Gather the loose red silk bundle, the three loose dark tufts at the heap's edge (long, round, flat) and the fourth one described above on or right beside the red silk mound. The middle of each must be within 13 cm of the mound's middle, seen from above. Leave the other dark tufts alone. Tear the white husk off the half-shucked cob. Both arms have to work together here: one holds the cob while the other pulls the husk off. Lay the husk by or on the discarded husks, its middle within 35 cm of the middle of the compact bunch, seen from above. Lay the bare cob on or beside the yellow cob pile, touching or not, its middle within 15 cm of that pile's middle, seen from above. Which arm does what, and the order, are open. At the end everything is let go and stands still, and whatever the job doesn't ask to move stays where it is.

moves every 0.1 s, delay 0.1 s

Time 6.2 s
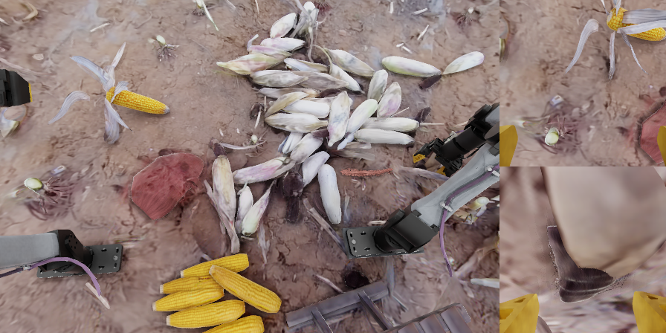C566 R660699342479597486565503424061 L383609331495588548599500511093

R499515501502497499500
R499514501502497499500
R499511501502497499500
R499510501502497499500
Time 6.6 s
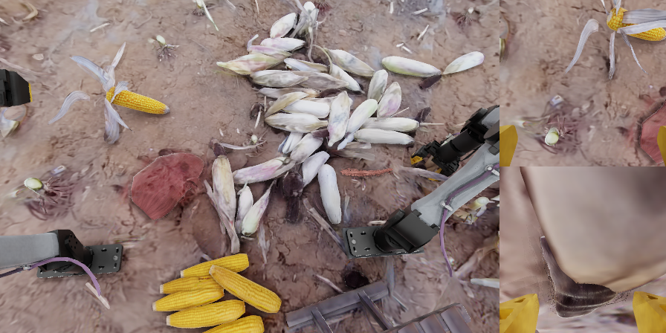C566 R660702342479597487565503424061 L383609331495588548599500511093

R499509501502497499500
R498508501502497499500
R498508500502497499500
R498507500502497499500
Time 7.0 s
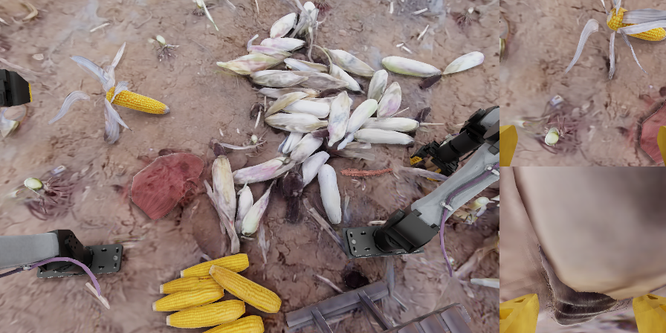C566 R660703342480597487565504424061 L383609331495588548599500511093

R498506500501497499495
R498506500501497499495
R498504501501497500494
R498504501502498500494
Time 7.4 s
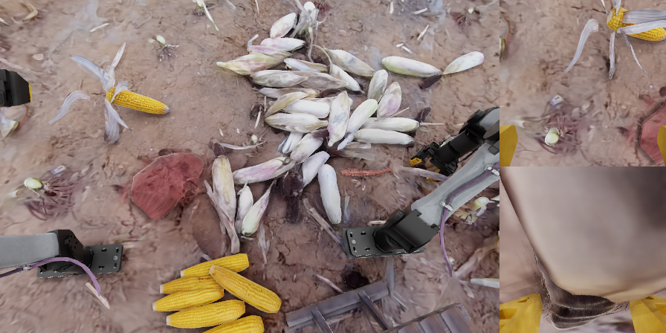C566 R660703342481597486566503425056 L383609331495588548599500511093

R498504501502498500494
R498504502502499501494
R497504503503499501494
R497504504503500501494
